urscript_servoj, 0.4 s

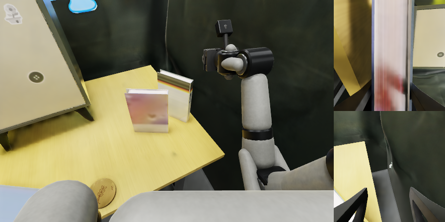R joints -5 -3 -10 -135 1 75 1, 618 -100 320, 89 16 -42, 17 -98 1, 52. L joints 44 9 94 -81 65 78 -64, 46 534 46, 95 31 -11, 12 -3 99, 35. Torso joints 640. Base. Camera 63 60 614, 70 0 -72, 0 -100 0
servoj([-0.0947, -0.0445, -0.1699, -2.3494, 0.0102, 1.3171, 0.0204]) # right
rq_move(108) # right
servoj([0.7733, 0.1514, 1.6346, -1.4079, 1.1416, 1.3675, -1.1195]) # left
rq_move(155) # left
set_torso([0.640])
set_base([0.000, 0.000, 0.0000])

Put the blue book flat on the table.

rq_move(105) # right
servoj([0.7336, 0.1362, 1.6411, -1.2652, 1.1694, 1.3307, -1.1462]) # left
rq_move(255) # left
set_base([0.000, 0.000, -0.0001])
